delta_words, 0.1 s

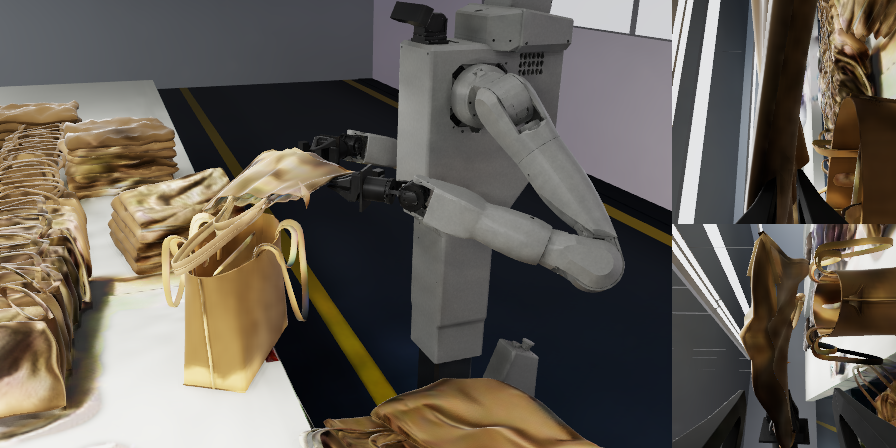R -62 534 1994, -50 -4 -87, -2 100 -3, 54. L -9 524 1723, -92 -1 38, 0 100 1, 12. Camera 909, 0 34 94, 100 0 0

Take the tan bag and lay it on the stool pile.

R left 11 down 15 away 28 tipaway 1 cw 4 tipleft 1 open 1 L right 29 down 7 near 21 tipnear 1 ccw 4 tipright 1 close 12
